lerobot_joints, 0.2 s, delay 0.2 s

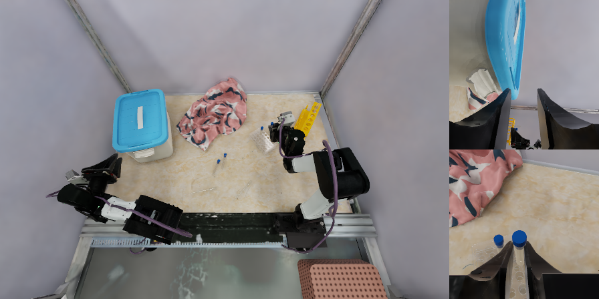R joints 9 94 27 60 -8 -2, 419 -223 125, 95 27 -13, 27 -96 0, 11. L joints 74 47 14 24 71 -81, 216 423 215, 100 5 -7, 7 -1 100, 28. Camera -108 -23 859, 48 3 -87, 0 -100 -3
{"right_j1.pos": 8.8, "right_j2.pos": 94.2, "right_j3.pos": 27.3, "right_j4.pos": 60.4, "right_j5.pos": -7.6, "right_j6.pos": -1.6, "right_grip.pos": 12, "left_j1.pos": 74.2, "left_j2.pos": 47.2, "left_j3.pos": 13.6, "left_j4.pos": 24.2, "left_j5.pos": 71.3, "left_j6.pos": -81.0, "left_grip.pos": 31}

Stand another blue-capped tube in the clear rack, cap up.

{"right_j1.pos": 8.9, "right_j2.pos": 95.9, "right_j3.pos": 25.6, "right_j4.pos": 61.4, "right_j5.pos": -7.0, "right_j6.pos": -1.1, "right_grip.pos": 0, "left_j1.pos": 74.2, "left_j2.pos": 47.2, "left_j3.pos": 13.6, "left_j4.pos": 24.2, "left_j5.pos": 71.3, "left_j6.pos": -81.0, "left_grip.pos": 32}
